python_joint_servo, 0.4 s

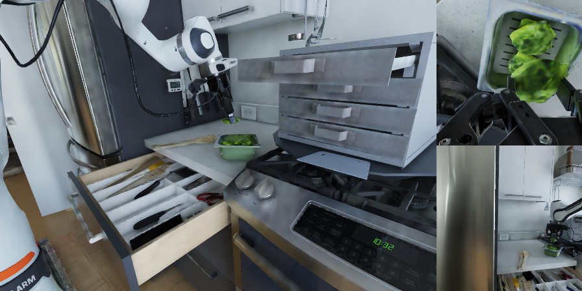R joints -10 13 18 -105 -21 129 59, 670 42 150, 21 -19 -96, 64 76 0, 50. Camera 60 -500 339, 66 67 -33, 69 -72 -7
arm.servo_j([-0.169, 0.233, 0.315, -1.839, -0.365, 2.259, 1.030])
arm.gripper.move(0.050)

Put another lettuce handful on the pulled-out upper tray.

arm.servo_j([-0.243, -0.044, 0.293, -1.898, -0.209, 2.130, 0.752])
